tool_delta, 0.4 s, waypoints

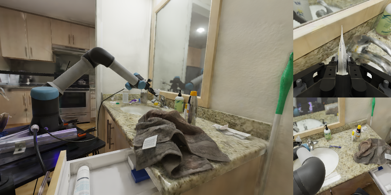R 101 130 1185, 76 63 -17, -21 0 -98, 14. Camera 234, 1 13 99, 100 -5 0

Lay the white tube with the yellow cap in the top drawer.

R574604435488459525486
